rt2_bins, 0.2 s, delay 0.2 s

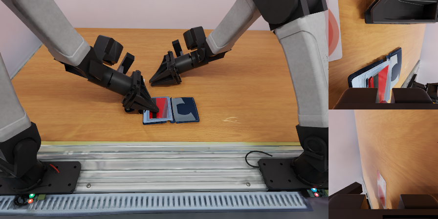R 330 44 20, -5 93 -37, -2 -37 -93, 12. L 192 38 29, 2 -84 -54, 3 -54 84, 0. Camera -196 31 425, 70 -3 -71, -3 -100 2

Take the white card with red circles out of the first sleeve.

0 128 120 134 123 128 127 213 128 128 128 128 128 128 255
